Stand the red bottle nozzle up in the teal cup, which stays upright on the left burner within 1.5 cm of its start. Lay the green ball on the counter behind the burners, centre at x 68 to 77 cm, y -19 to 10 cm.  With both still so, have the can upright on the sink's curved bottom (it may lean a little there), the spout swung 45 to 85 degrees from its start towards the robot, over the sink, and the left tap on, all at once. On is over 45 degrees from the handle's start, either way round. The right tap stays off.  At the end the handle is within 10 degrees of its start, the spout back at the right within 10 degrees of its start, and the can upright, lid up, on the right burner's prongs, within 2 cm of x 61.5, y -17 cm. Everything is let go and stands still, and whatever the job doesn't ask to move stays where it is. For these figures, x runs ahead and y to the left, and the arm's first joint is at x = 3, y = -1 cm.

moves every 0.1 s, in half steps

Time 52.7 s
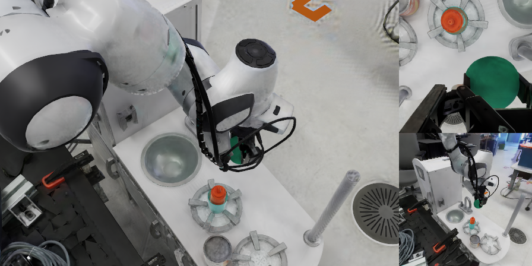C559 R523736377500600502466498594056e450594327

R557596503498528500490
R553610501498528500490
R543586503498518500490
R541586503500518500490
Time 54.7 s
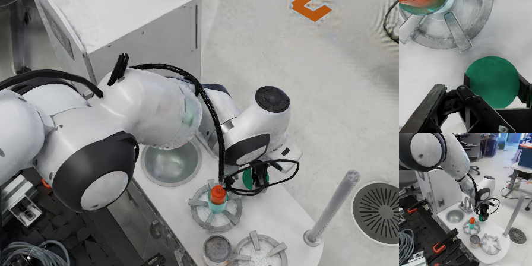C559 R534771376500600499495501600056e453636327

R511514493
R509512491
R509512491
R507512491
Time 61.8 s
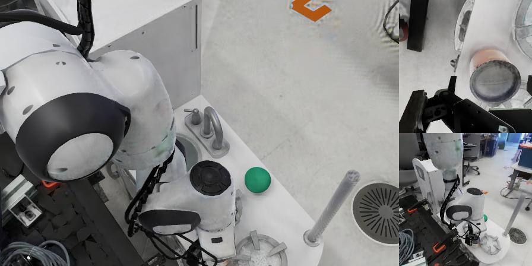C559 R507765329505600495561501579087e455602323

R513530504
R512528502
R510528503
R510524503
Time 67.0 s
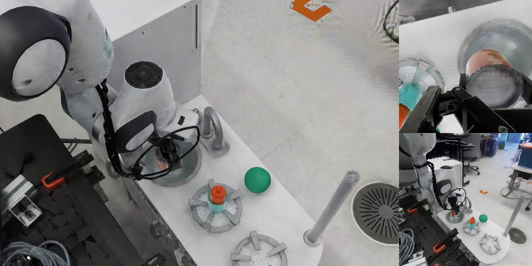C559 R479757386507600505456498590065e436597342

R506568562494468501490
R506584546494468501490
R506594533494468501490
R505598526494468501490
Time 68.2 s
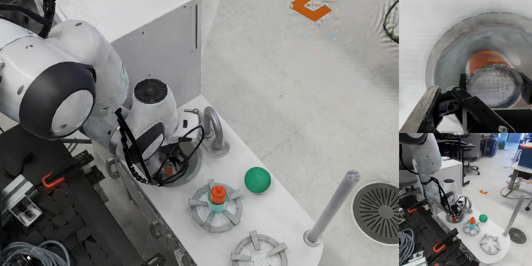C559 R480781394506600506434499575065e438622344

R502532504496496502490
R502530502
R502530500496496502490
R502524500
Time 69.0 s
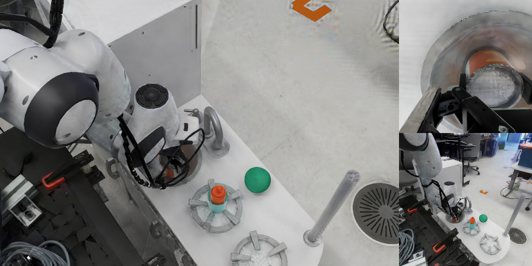C559 R480784395506600507433499574065e439626344

R500510500
R500508500
R500506500
R500504500
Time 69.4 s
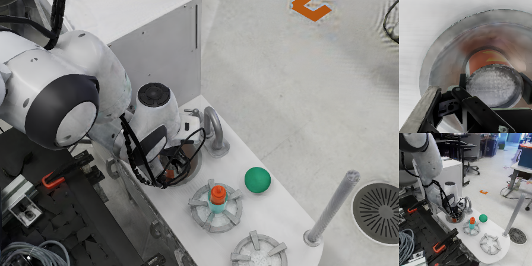C559 R480785395505600505432500573065e439627344

hold
hold
hold
hold
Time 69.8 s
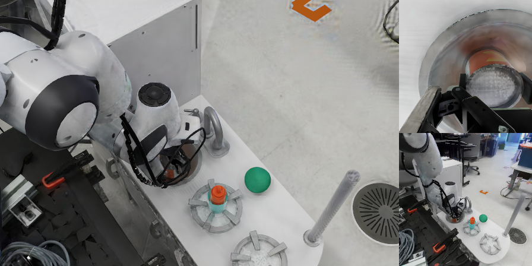C559 R480786395505600505432500573065e439627344

R500500498500500500514
R500500498500500500511
R500476498500502500511
R498454496500502500505
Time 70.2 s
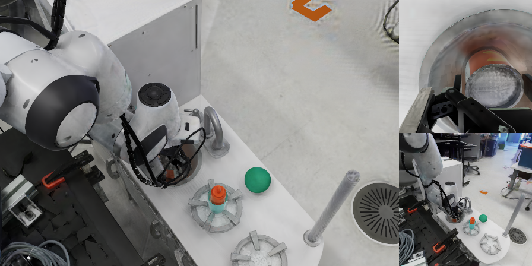C559 R480785395505600505432500573077e439626344

R500422502508510503500
R499394504515518506500
R504380518526526511500
R507376527532534512500
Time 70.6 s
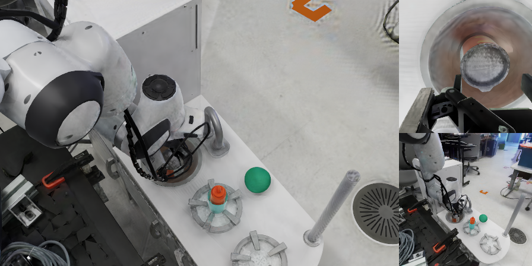C559 R482775399503599512438492578076e443619340

R510382535534536514500
R511390539534536514500
R509398543534536514500
R508404547534536514500
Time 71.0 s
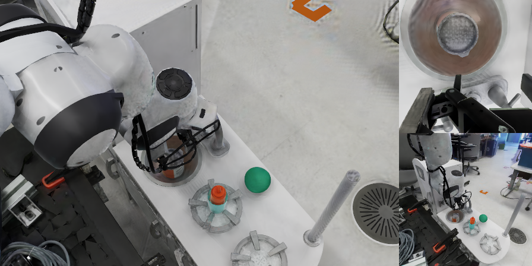C559 R486760407499596530454473585076e452611331

R506418546534536512500
R505430542534536512500
R502456534534536512500
R502478530534536512500
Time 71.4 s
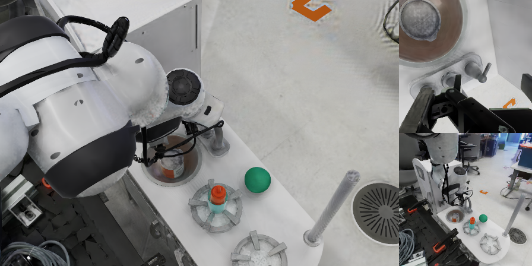C559 R490750415499589546470456585076e458610322

R496510519528530511500
R493530509521524507500
R489540505515518504500
R491536507512516502500
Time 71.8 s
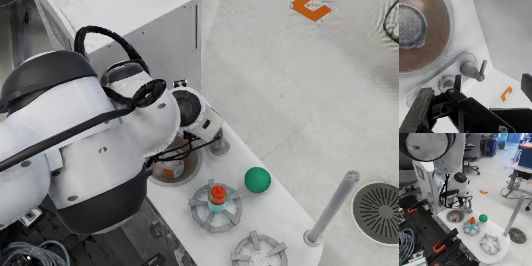C559 R490752416500584555482446582076e462617315

R491530511510512501500
R493526511510510501500
R495524511508510499500
R495524509508510499500
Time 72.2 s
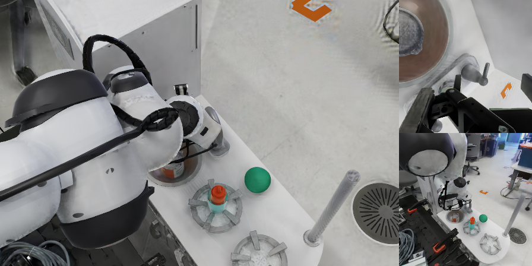C559 R490755417501581558487443581076e463623313

R493520507506508499500
R491514505504504498500
R490508503
R490504503
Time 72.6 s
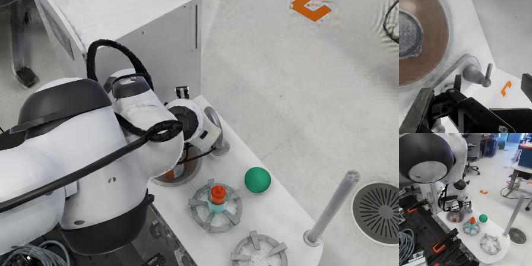C559 R490757417501581559489441580076e463626313

R490502503
R490502501
R488504501
R490504499
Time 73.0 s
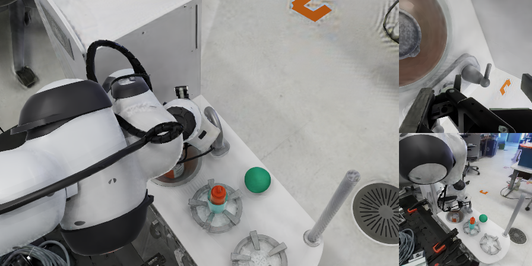C559 R490757418503580560489441580076e463627313

R490502499
R494500499
hold
hold
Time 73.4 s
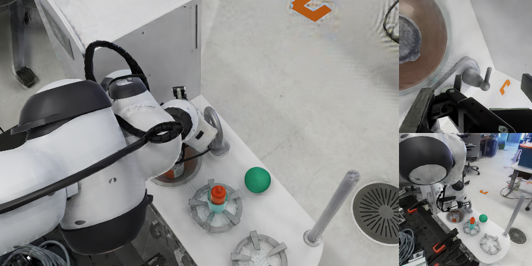C559 R489758418503580560488441580076e463627313

R502498498
R502498498
R502498498
R502498498
R502498498
R502498498
R502498498
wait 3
R498502496
R498502496
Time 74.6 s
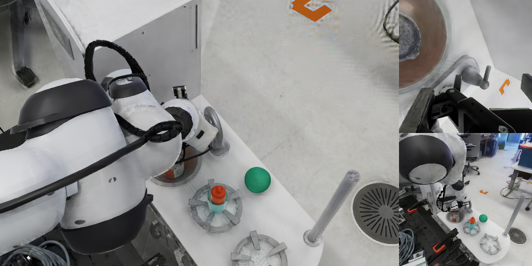C559 R489757418503580560488441580076e463627313

R498502496
hold
hold
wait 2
R496516517500502502460
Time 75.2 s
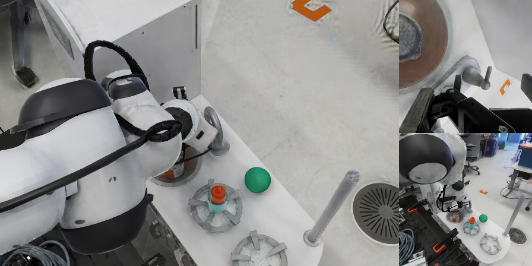C559 R489758418503580560488441580075e463627313

R494532533500502502460
R496546545500502502460
R499556553502502502469
R504562550502504502479
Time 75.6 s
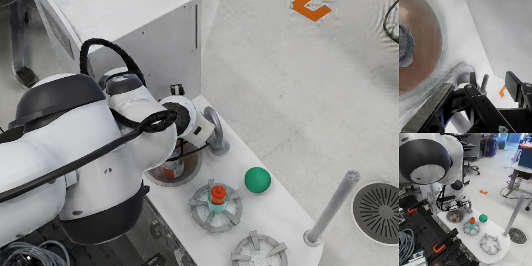C559 R487760422503580559487441580037e461629317

R509564543502504502490
R512554517502502500500
R513542494500500496500
R513532478499496492500
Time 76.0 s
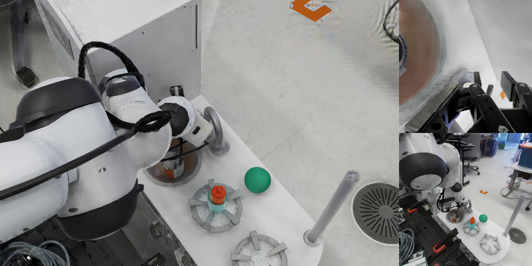C559 R487765425503581559487442580031e458635320

R514522470499492490500
R512514470500486484500
R512508470500484482500
R510506470500484482500
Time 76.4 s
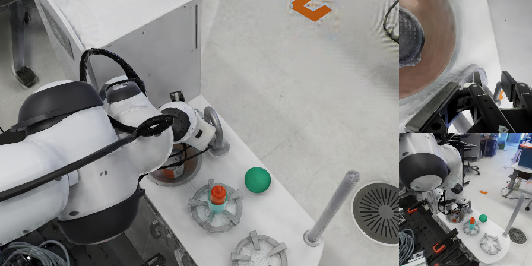C559 R488767421504581558478444580031e459635319

R512504470498486482500
R513500474498486482500
R513498476498484482500
R513496478498484482500
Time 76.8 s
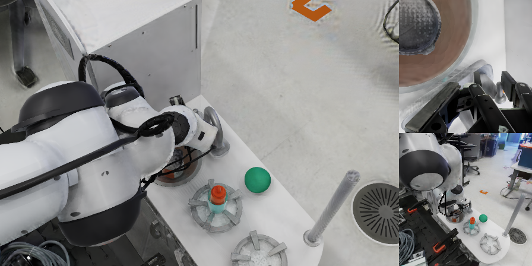C559 R490767418506582557468448579031e459634318

R512496482498488486500
R508498487499492490500
R505498493501496492500
R501500496501496494500
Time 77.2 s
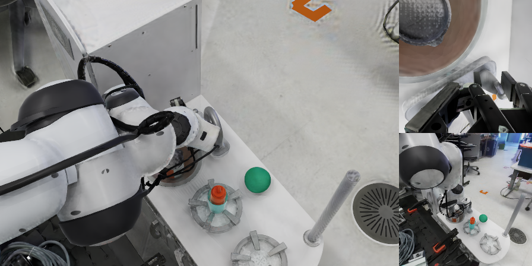C559 R491767417507583556464450578031e460633318

hold
hold
hold
hold
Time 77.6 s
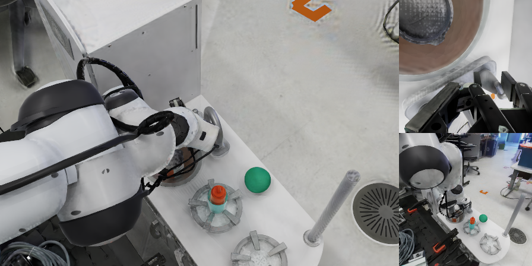C559 R491767416508582556462450578031e460633318

hold
hold
hold
hold
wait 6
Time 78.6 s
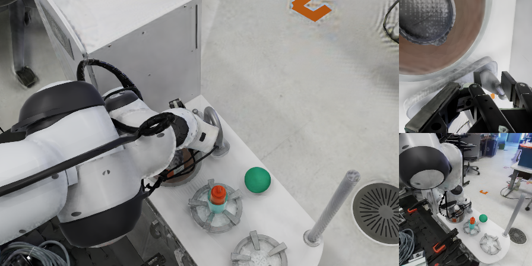C559 R491767416508582556461450578031e460633317

R500500504
R500498504
R501498506
R499478508500502500530
R495460509500502500530
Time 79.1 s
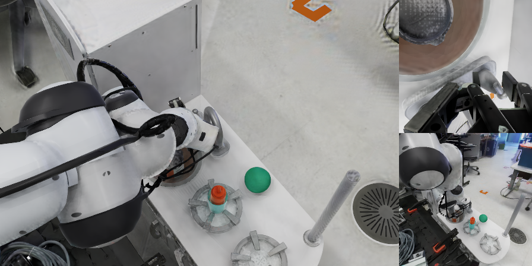C559 R491766417508582557462450577039e460632317

R490430485497492494527
R484404456493482491517
R481386432486470484507
R481378412481462480500
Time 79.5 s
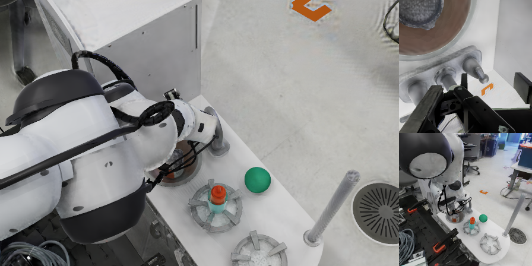C559 R491756416509581558452452574062e462623315

R488378405477458477500
R492378402475456475500
R503380413472456473500
R511382424472456473500
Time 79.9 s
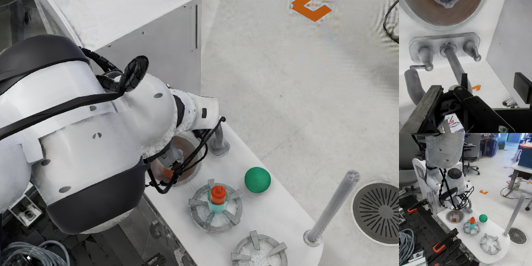C559 R492739408510583555431466564062e462604312

R527390440471456475500
R542396452471456475500
R551424455473456475500
R553450457472456473500
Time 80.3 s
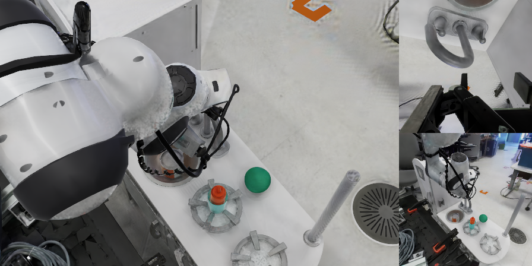C559 R498725405510586550414482548062e459590310

R550494451474458473500
R548528452474458473500
R547558454477460475500
R543578460477462475500
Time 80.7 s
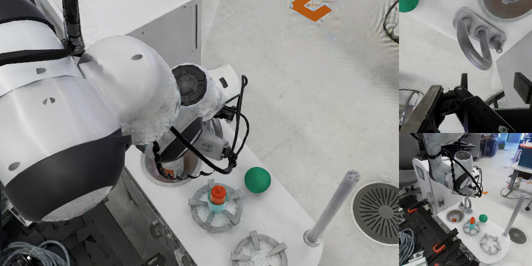C559 R504727398512589544404499529062e459589309

R537574471481470480500
R536580483484474482500
R537584491488476483500
R538572497490480485500
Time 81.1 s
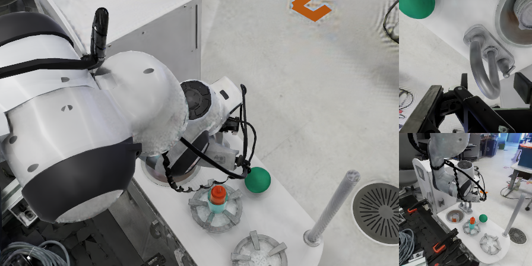C559 R507739394513591540401507515062e460597312

R535568508493488489500
R534562518495494491500
R509548521497502494500
R483534522498506496500
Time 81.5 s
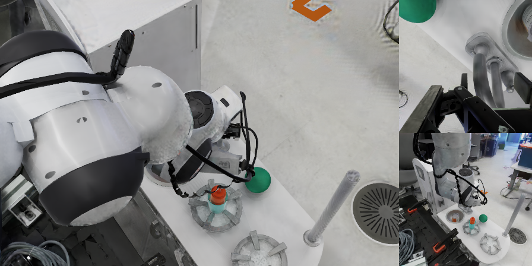C559 R507748396513591539401510510062e461605315

R468514514499520504500
R465498508499536510500
R462486505498548514500
R462478501498552516500
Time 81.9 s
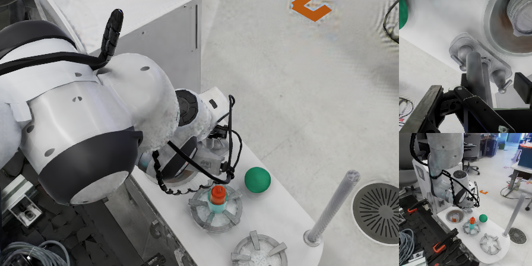C559 R500752399513591539403503524062e458606321

R460470501498554518500
R462466503498556518500
R468464504498554518500
R474466505496548515500
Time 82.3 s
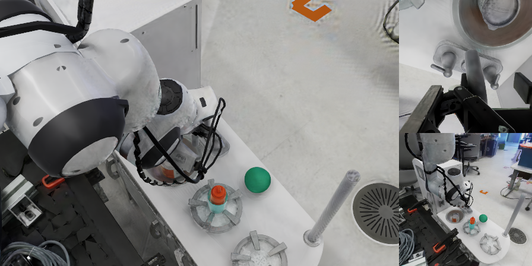C559 R493750402512592537412493547062e453603327

R480468504496542513500
R492474497495530509500
R496476497495526507500
R499478494495526507500
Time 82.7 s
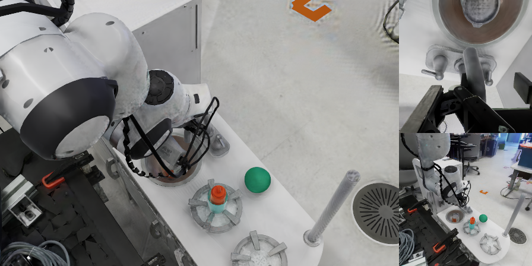C559 R490749405513593536419489558062e450602330

R499478494495526507500
R496478499495526507500
R494476501495526509500
R496478500493522507500
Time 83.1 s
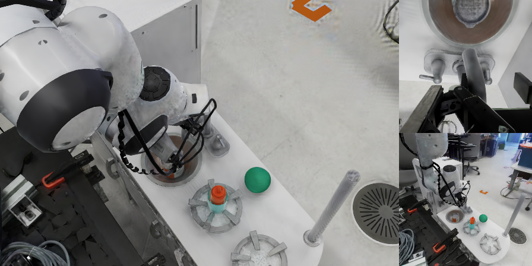C559 R488749406513593535425486565062e449601332

R500478496493516505500
R503480492492512503500
R506480487492510503500
R508480487492510503500
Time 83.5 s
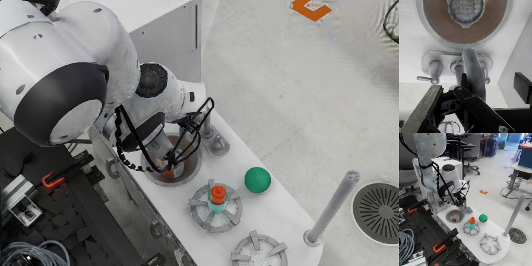C559 R488749407513593535427485567062e448601333

R508480487492508503500
R506480487492508503500
R505482489494506503500
R499486492
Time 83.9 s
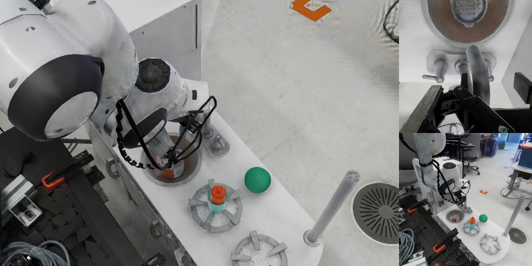C559 R489747406513594532429486569062e446599334

R497492494
R497500494
R500504496
R500506500
